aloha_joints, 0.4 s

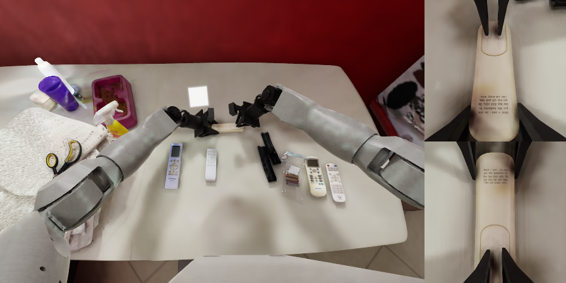R joints -44 -29 70 64 -5 -14 55, 616 -54 36, -1 50 -87, 100 6 2, 11. L joints 36 28 -61 -55 19 -10 51, 610 43 12, 7 -82 -57, -100 -5 -5, 44. Torso joints -178. Base. Head 0 64. Camera 161 58 811, 43 0 -90, 0 -100 0
[0.621, 0.481, -1.071, -0.964, 0.325, -0.172, 0.884, 0.49, -0.774, -0.510, 1.215, 1.125, -0.080, -0.241, 0.961, 0.13, -0.178, 0.000, 0.000, 0.000, 0.000, 1.125]

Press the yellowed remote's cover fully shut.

[0.621, 0.481, -1.071, -0.964, 0.325, -0.172, 0.884, 0.00, -0.774, -0.522, 1.212, 1.150, -0.081, -0.251, 0.978, 0.56, -0.178, 0.000, 0.000, 0.000, 0.000, 1.127]
